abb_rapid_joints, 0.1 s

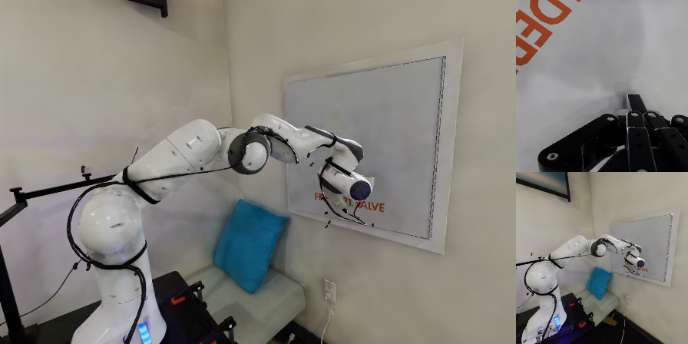R joints -12 56 6 -65 102 127 -71, 910 41 254, 70 70 -9, -35 45 82, 0. Camera -54 -625 519, 58 79 -20, 79 -60 -6
MoveAbsJ [-11.6,55.6,6.2,-65.2,102.1,126.9,-71.2], vmax, fine, tool0;
g_MoveTo 0.2;

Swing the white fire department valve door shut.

MoveAbsJ [-11.3,56.7,6.5,-63.2,102.9,128.4,-70.7], vmax, fine, tool0;
g_MoveTo 0.4;
